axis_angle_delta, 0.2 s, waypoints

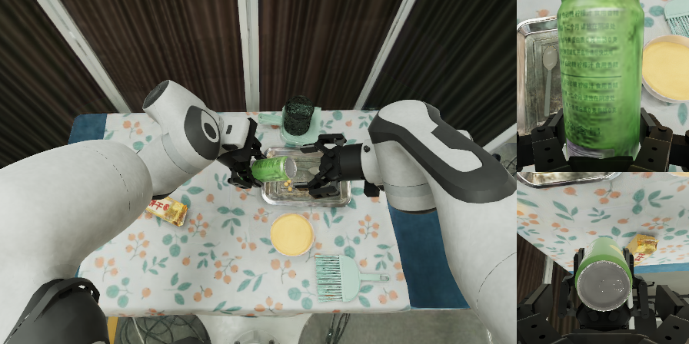R 536 -13 228, 3 81 -58, -100 4 0, 85. L 540 81 157, -2 -59 -81, -100 4 0, 54. Camera 221 25 911, 39 7 -92, 17 -98 -1

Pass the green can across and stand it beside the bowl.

right position: -0.3 -0.3 0.2; rotation: -1.00 -0.08 0.03 0.2; gripper: 8.5
left position: -0.3 -0.1 0.1; rotation: 0.25 0.37 -0.90 0.3; gripper: 1.5
